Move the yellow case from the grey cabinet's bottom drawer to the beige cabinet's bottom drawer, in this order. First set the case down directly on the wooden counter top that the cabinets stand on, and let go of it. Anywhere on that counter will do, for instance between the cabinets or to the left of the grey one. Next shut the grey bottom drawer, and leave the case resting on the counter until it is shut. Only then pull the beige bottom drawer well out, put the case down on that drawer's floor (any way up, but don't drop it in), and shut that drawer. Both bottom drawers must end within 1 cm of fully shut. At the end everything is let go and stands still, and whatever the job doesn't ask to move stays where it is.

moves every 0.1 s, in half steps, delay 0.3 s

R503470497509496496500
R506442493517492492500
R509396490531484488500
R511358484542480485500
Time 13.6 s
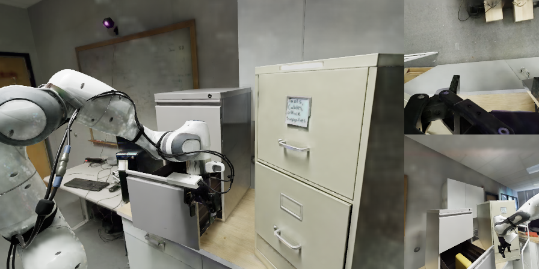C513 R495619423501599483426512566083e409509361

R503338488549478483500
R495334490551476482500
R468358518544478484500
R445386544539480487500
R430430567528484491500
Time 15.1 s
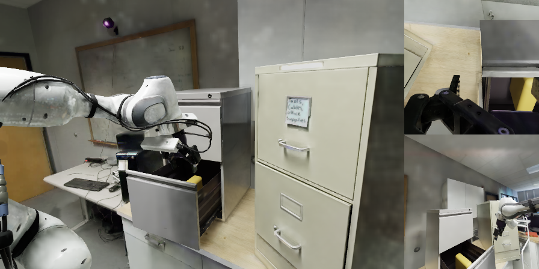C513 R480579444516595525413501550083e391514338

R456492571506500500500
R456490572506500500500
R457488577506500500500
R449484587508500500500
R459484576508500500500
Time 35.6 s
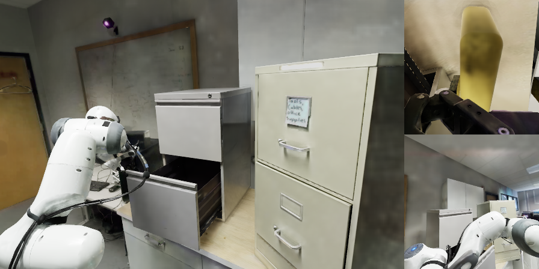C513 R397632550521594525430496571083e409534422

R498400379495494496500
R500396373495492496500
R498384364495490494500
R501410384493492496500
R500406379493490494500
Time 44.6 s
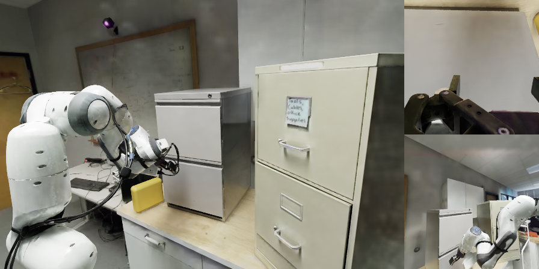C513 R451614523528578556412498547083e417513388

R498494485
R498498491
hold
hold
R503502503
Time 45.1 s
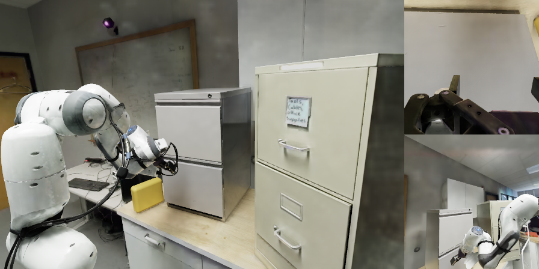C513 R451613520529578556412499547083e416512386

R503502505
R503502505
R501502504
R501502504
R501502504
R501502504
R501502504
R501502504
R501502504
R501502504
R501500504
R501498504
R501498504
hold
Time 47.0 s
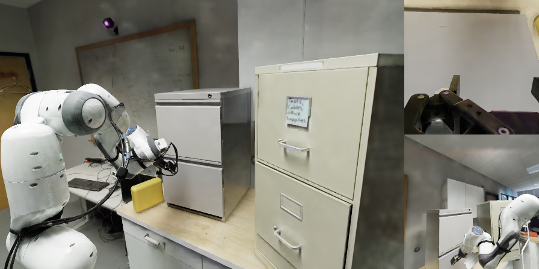C513 R451613521529578556412499547083e416512386

R524502490498506501500e502500499
R550504479495514503500e505500497
R585508465494524507500e508500494
R616510446493532508500e511498491
R640512428492538512500e514498487
R658516409491544516500e517498484
R666520388490548520500e518498480
R670524367491552524500e517496478
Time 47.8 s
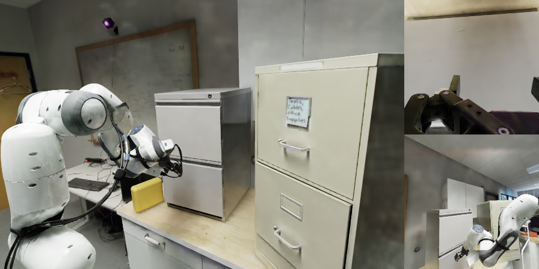C513 R466615514533581549420496561083e418512385

R665526348492556529500e516496473
R656528331495558532500e515496471
R643530317498560537500e511494468
R628530306503562540500e510494465
R609528300507562542500e507494462
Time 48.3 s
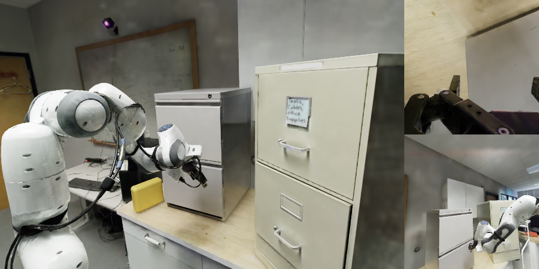C513 R500620490534588532448489585083e422512383

R588524299512562543500e502492459
R570520304519562543500e498492458
R553514311526560541500e494492457
R539506324532558539500e490492455
R528500335537556536500e486490456
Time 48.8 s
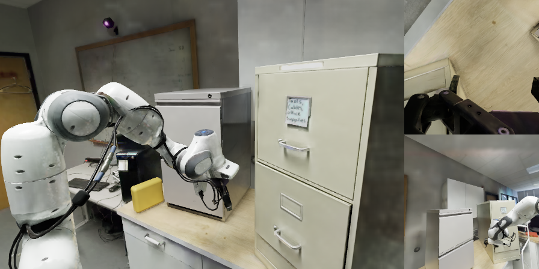C513 R525627454521595525493476597083e427512377

R521490350541554531500e483490458
R517482363545552526500e481492459
R516474375547550518500e478492460
R517468386549548512500e477492464
R518464395548544508500e477492466
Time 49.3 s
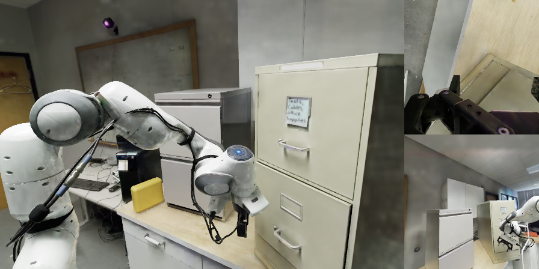C513 R535629423511591541536458583083e429512371

R518460403545542503500e475492470
R518456411542538500500e474492474
R515456421538534497500e473492478
R513458429533530493500e474494482
R507462440527526493500e473494484
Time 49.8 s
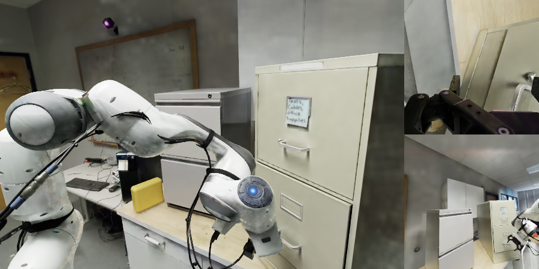C513 R543624404522577560560441554083e429511365

R501470454521520494500e474494488
R494476471516514496500e475494493
R487484486509508496500e478494498
R483490495507504498500
R480492498
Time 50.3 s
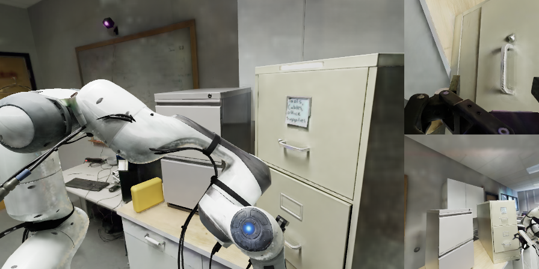C513 R548618392534566567565432534083e428511363

R480492496
R481494494
R481492494
R483494495
R487494496
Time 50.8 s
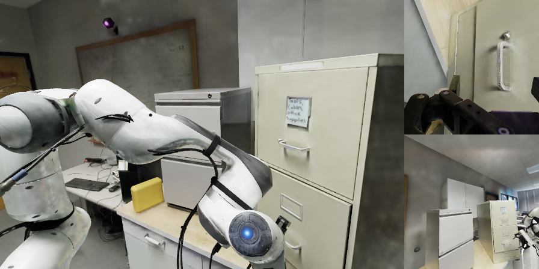C513 R548617392535565568565431532083e427511362

R492496500
hold
hold
R504502501
R504504499
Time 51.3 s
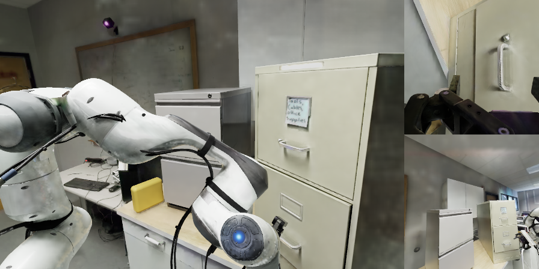C513 R546616392536563569565430531083e425510362

R504504499
R504504499
R504504499
R504504499
R504504499
R504502499
R504502499
R504502499
R504502499
R504500499
R505498497
R505498497
R504498499
hold
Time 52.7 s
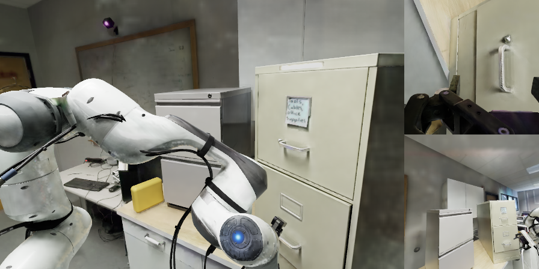C513 R546617392536563569565430531083e425510362

hold
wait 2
R515510513500500500460
R529518527500500500460
R547530545500500500460
R558540559498500499460
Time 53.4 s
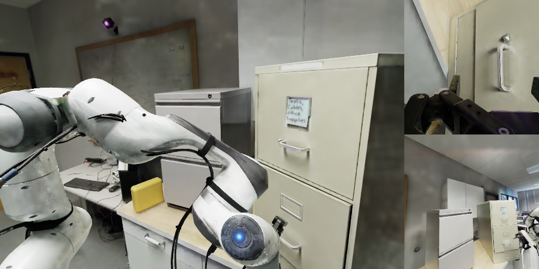C513 R546617392536563569565430531080e427511362

R560544559496500499466
R555544556496500499476
R547538545496502499486
R539532537
R531524530
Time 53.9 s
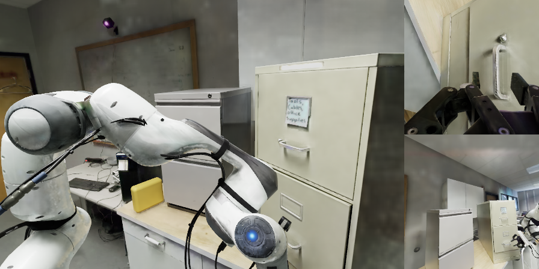C513 R554622400535563569565430530031e435513364

R523516521
R517514520
R514512517
R511512518
R511512518
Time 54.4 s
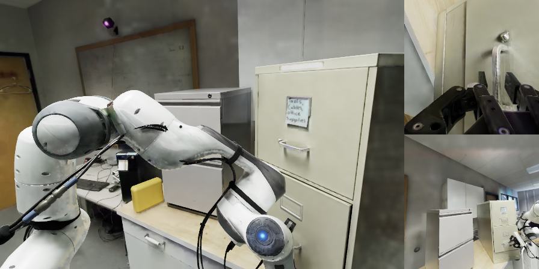C513 R559627405535563569565430530026e442516365

R511514520
R511512518
R508510515
R507506510
R504502507
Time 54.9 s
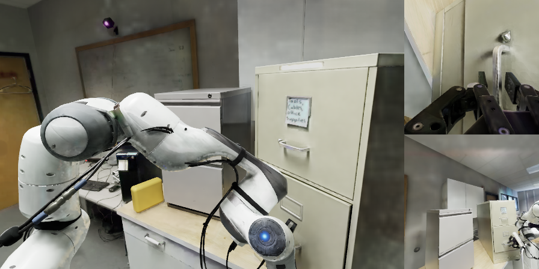C513 R561629408536563569565430530026e444517366

R505500506
R503500505
R503500505
R500500506
R501500504
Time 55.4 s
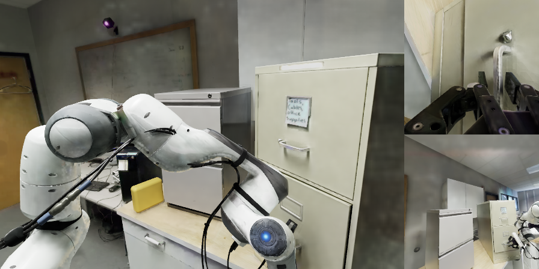C513 R561629408536563569565430530026e445518366

hold
hold
hold
R500498500500500500474
R502496501500500500474
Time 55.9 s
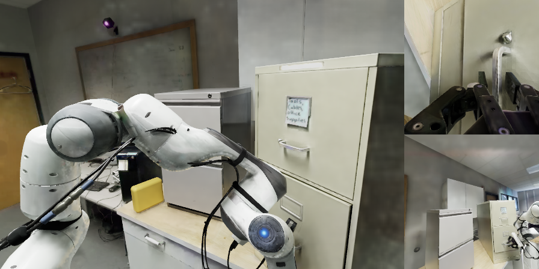C513 R562630409536564568565430531026e445518367

R478496489501498502476
R452498478503496503486
R423500463505494506488
R396500451506492508488
R374500440506492508487
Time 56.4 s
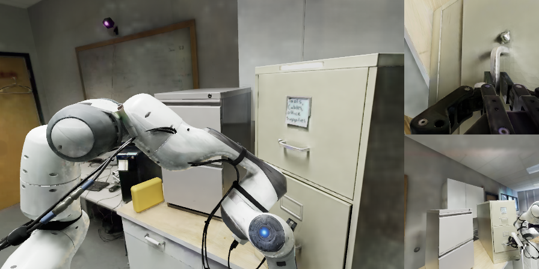C513 R562629409537563568564430531012e444517367

R357500433508490509490
R350500429505490510490
R348500428505490510490
R348500428505490510490
R348500428505490510490
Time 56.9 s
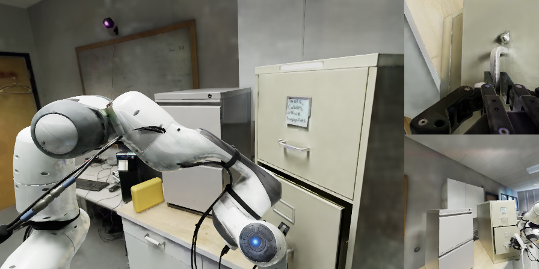C513 R551629404534562571564430530012e438515365

R348500428505490510490
R350500429505490510490
R350500429505492510490
R352500429505492510490
R352500429505492510490
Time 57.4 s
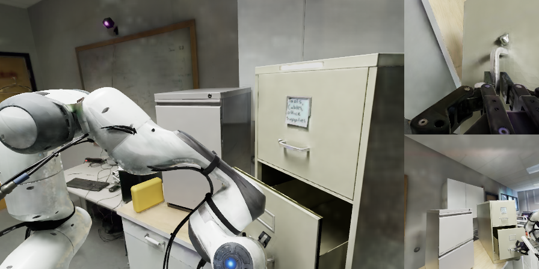C513 R534629396529560574565431531012e427511362

R353500432505492510490
R355502433505492510490
R357502433505492510490
R359502434506492508490
R359502434504494507490
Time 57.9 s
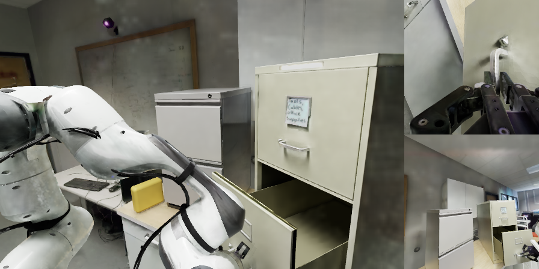C513 R516629387524559577567432532012e416509360

R362502437504494507490
R372502439504494507490
R383502445504496507490
R397502453502496507490
R414502460503496505490
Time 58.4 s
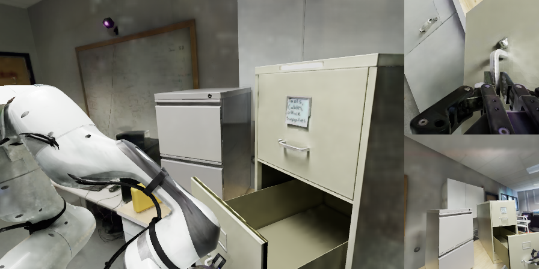C513 R499628379519558580567434532012e407509359

R425502465503498505490
R432502470503498505490
R438502471503498505490
R439502474501496504490
R441504474501496504490
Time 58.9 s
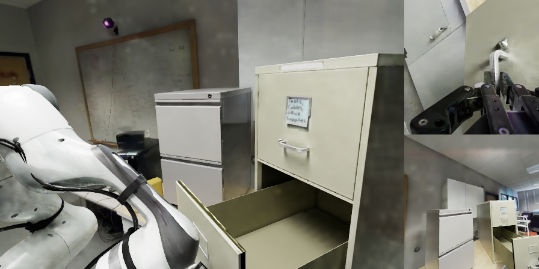C513 R489628375517557581568434532012e401509359

R441504474501496504490
R441504474501496504490
R445504475501498504490
R450504479
R454504480
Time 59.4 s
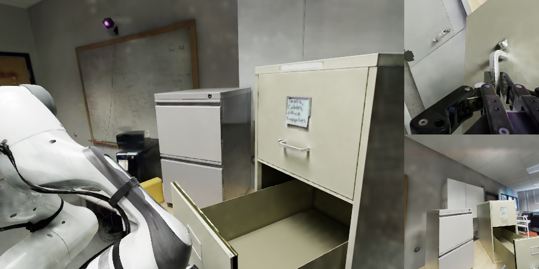C513 R486628373516556581568434532012e399509359

R458504481
R459504482
R459504482
R459504482
R459504482
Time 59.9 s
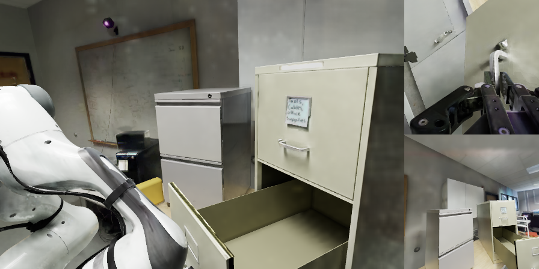C513 R485628372516556581568434532012e397509360

R459504482
R451490461501498504540
R441476439501498504540
R432446432495496503540
R432420440490496499540
R437388481480492496540
R441364518473490494540
R440352547465490492533
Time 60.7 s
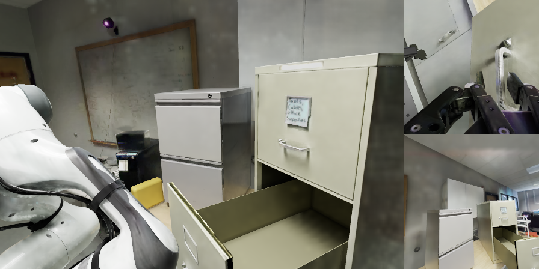C513 R480624363515558580567434535041e390511363

R437352559461490491524
R430360567457492491515
R430372569457492491505
R431382571457494491500
R434390575456494493500e406620566
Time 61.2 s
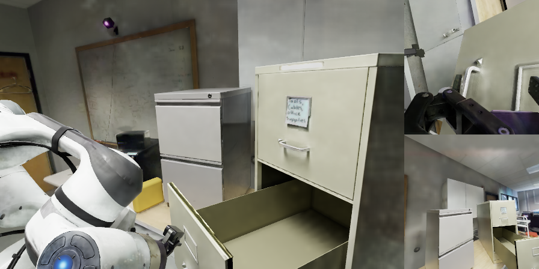C513 R475597370516570570557436551084e365523377

R438394582458494494500e428604548
R444396590460494495500
R448396593462494493500
R449396596464494494500
R455412581470496497500
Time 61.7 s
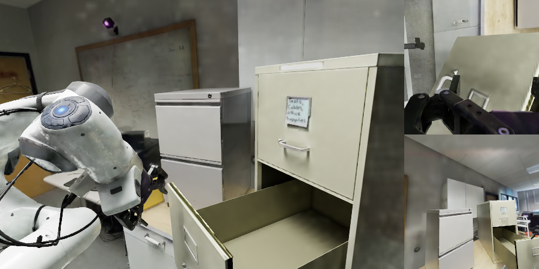C513 R467574385520584551547446570083e346542388

R461426568475496501500
R472458540484500506500
R478482517491502508500
R485498502497504512500
R485506495500504513500
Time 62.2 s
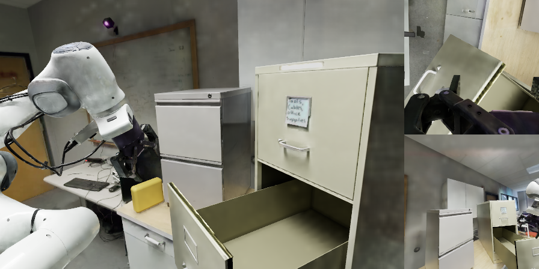C513 R462556400526590535538457582083e341550390

R485508495500504513500
R487508496500504513500
R489504495499504510500
R494502492498502506500
R496500493
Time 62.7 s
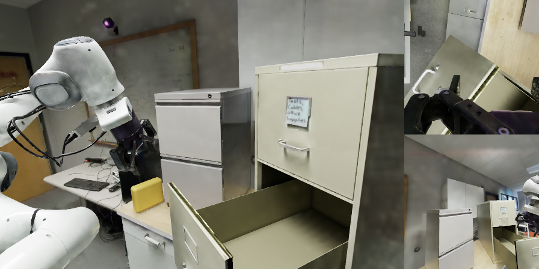C513 R460556401525591534539459582083e341550390

R498500491
R498500493
R499498496
hold
hold
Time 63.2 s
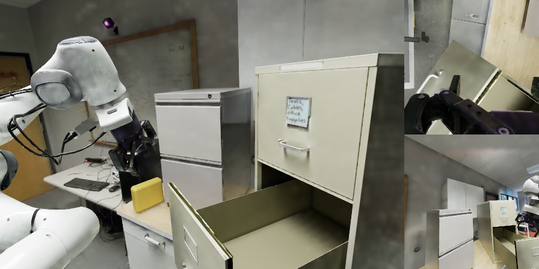C513 R460556401522592533541460582083e342549390

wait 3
R503500503e501500502
R511498512495500496500e504500507
R523494530487498494500e508498515
R537490552478496489500e514494523
R554488578470494483500e520492533
R569488606464492479500e526490541
R577492635463486477500e530490546
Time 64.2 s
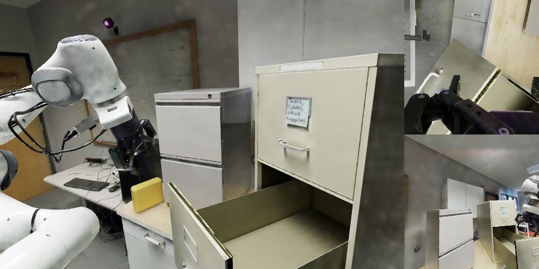C513 R460555403523593530539463584083e342548391

R578502667462480474500e535488552
R574518695462474474500e538490557
R561538724461468476500e539492557
R543562750463460477500e539496557
R519586770466454480500e538498555
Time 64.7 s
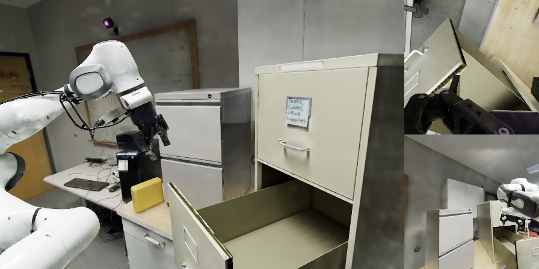C513 R470556427534594508526482595083e346548397

R509566696481466486500e530498540
R487584702484462491500e529498536
R458606721487454494500e528496533
R465588677492462498500e524492524
R432614697494456500500e524498526
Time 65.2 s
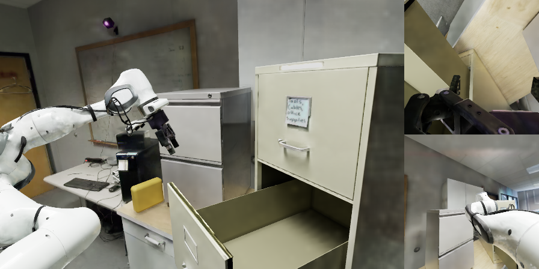C513 R472570468545589496501504600083e350549406

R399636710497452503500e523500528
R418608666498462506500e521496521
R386626669500458508500e519500522
R354636670502454513500e519500520
R385606631505464512500e518494516
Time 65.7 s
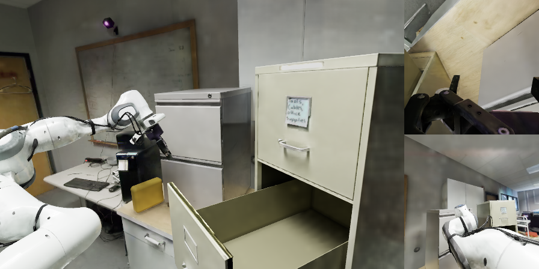C513 R456592504546589502473513595083e353550410

R356614629506464516500e516496515
R335614622507462519500e516498515
R308620621508460523500e516496515
R304612605507462525500e514498515
R324594582508470523500e513498512
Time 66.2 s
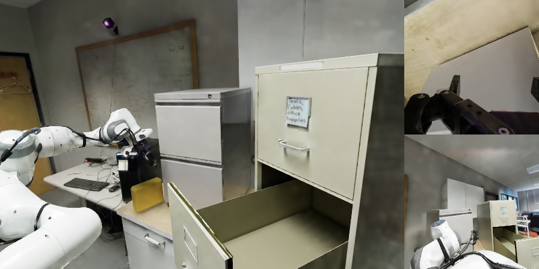C513 R429612528540591512449512585083e353552412

R363570562508478521500e513498512
R411548541508486517500e514494510
R457532525504492514500e514494510
R485524514503498511500
R499522510504500509500
